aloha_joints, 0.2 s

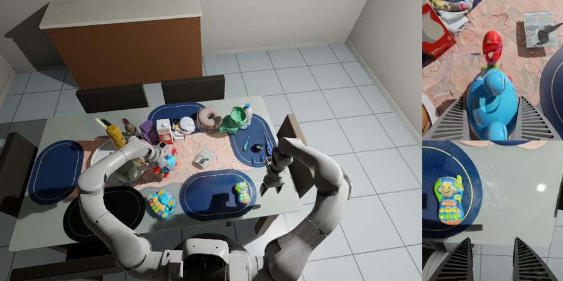R joints 79 -41 -154 -93 147 -61 -21, 419 -310 132, -11 -3 -99, 23 -97 0, 80. L joints -52 57 120 -89 -91 52 -5, 590 275 81, 26 -16 -95, -55 -83 -1, 97. Camera -91 -25 1380, 56 3 -83, 4 -100 -1
[-0.902, 0.988, 2.089, -1.551, -1.594, 0.912, -0.093, 0.81, 1.384, -0.708, -2.692, -1.624, 2.570, -1.072, -0.361, 0.66]

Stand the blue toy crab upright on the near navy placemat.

[-0.927, 0.998, 2.085, -1.563, -1.600, 0.933, -0.098, 0.47, 1.384, -0.708, -2.692, -1.624, 2.570, -1.072, -0.361, 0.68]
